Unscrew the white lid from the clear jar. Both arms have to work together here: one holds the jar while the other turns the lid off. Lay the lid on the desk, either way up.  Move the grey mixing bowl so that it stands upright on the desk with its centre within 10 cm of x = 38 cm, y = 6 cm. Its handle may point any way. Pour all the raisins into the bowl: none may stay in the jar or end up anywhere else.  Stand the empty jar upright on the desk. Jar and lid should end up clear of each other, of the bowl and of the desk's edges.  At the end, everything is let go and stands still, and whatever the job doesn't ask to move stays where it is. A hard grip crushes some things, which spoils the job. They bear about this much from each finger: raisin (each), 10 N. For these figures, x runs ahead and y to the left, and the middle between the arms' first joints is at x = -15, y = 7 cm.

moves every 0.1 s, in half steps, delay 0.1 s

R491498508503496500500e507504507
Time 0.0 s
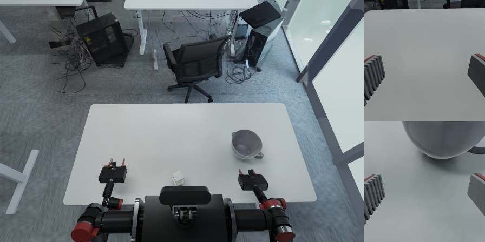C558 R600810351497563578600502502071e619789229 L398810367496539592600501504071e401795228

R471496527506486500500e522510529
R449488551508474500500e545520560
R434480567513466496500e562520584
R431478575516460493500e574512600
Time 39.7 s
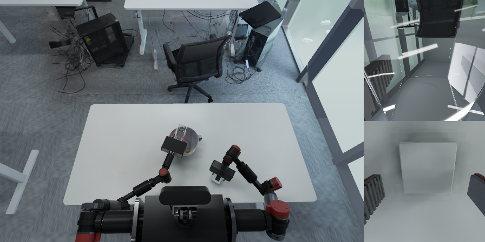C558 R561831346500600500414500551070e616789318 L499791409532509594406491533057e419800298

L513502493505500514490
L510500496504500513490
L510500496504502513490
L510500496505502512490e519502482
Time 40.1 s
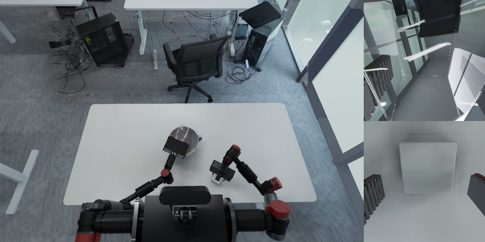C558 R561831346500600500414500551070e616789318 L502791408532509594408478533057e423800296

L509500497504500510490e525504477
L509500497502500511490
L509500497502502511490
hold
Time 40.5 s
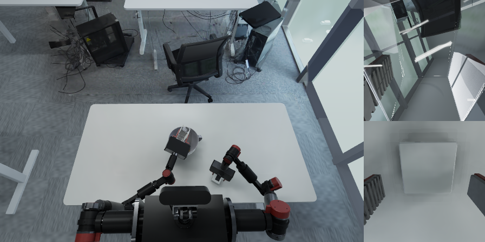C558 R561831346500600500414500551070e616789318 L504791407532509594411469533057e426800293

L504500499503500506490e518502484
L506500497504500510490e522502480
L509500495504500510490
L509500497505502512490
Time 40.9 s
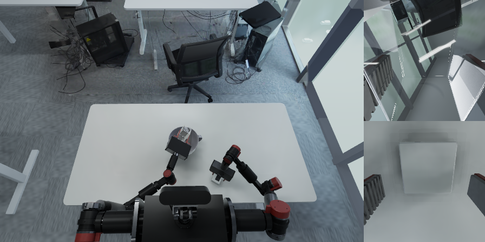C558 R561831346500600500414500551070e616789318 L505791407532509594413463533057e428800292

L509500497504502513490
L509500497504500513490e516500488
L504500499503500506490e518500484
hold
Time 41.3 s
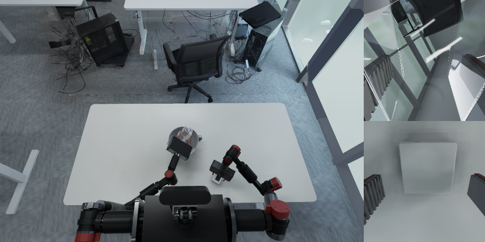C558 R561831346500600500414500551070e616789318 L507791406532509594417454532057e430800291

hold
hold
hold
L500500500485496457490
L500500500469492414490
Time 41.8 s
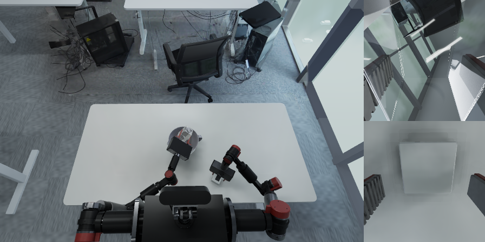C558 R561831346500600500414500551070e616789318 L507791406532509594414461533057e432800289

L501500499467492405490
L501502499468492404490
L501500499469490406490
L500500500468490407490
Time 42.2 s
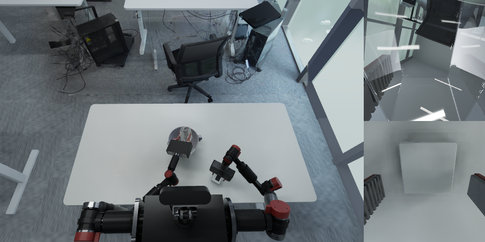C558 R561831346500600500414500551070e616789318 L507791406532509594411538527057e439799282

L500502500467492405490
L500502497467492405490e516494485
L501500499482494448490e501500499
L500500500499498493490
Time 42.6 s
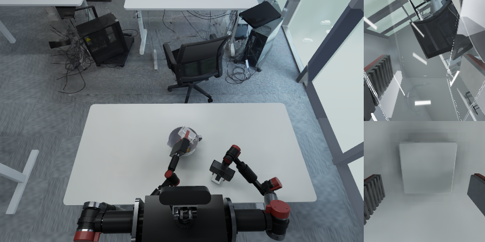C558 R561831346500600500414500551070e616789318 L507791406532509594455589506057e445797277

hold
hold
hold
hold
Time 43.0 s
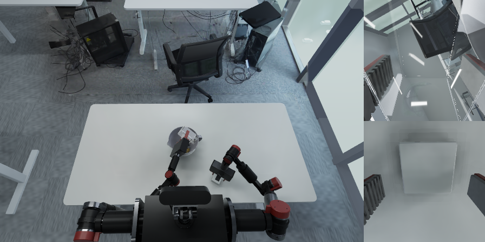C558 R561831346500600500414500551070e616789318 L507791406531509595457590506057e444797277

L489498502499498496490e496502501
L463496507492494483490e484506501
L430494513487488468490e473512500
L406494514483482456490e459516500
L395494508479480445490e450518500
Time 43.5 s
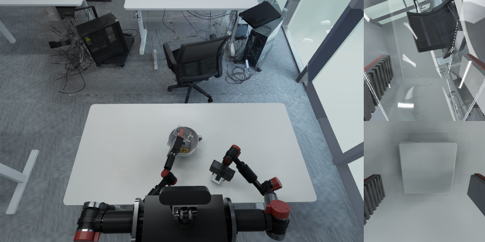C558 R561831346500600500414500551070e616789318 L496790408526511596474596497057e440799277

L395496502477482440490e445520499
L407496494478486438490e441518501
L423494487477490440490e441516501
L440494482478494444490e446512501
